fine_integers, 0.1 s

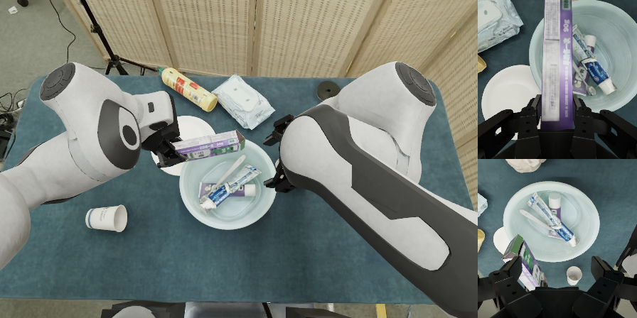R 380 -50 271, 0 46 -89, -100 -4 -2, 85. L 431 161 198, 11 -36 -93, -96 -29 0, 36. Camera 144 4 860, 38 1 -93, 6 -100 1
37986,-4972,27105,-19934,19098,4600,8492,43075,16127,19814,23086,-17197,4458,3579

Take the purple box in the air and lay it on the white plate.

37694,-4589,27170,-19982,19030,5073,8490,48331,21341,18282,25124,-14653,4832,3564
